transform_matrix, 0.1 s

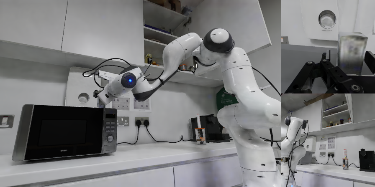R 505 505 331, 98 19 0, 19 -98 0, 66. Camera -344 620 131, 88 -39 25, -40 -92 -2
matrix: 0.002 0.193 0.981 0.505 0.000 -0.981 0.193 0.505 1.000 -0.001 -0.002 0.331; gripper: 0.066

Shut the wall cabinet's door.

matrix: 0.003 0.193 0.981 0.475 0.000 -0.981 0.193 0.497 1.000 -0.001 -0.003 0.336
